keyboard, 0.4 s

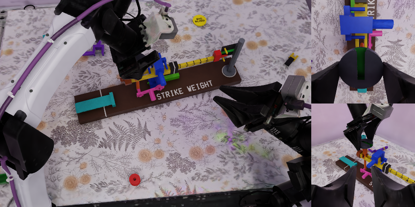R 136 533 268, -82 -25 52, 54 0 84, 26. L -54 613 397, 48 86 15, 27 2 -96, 64. Camera 813, -1 91 42, 100 1 0

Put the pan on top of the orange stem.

L> a1 r1 x40
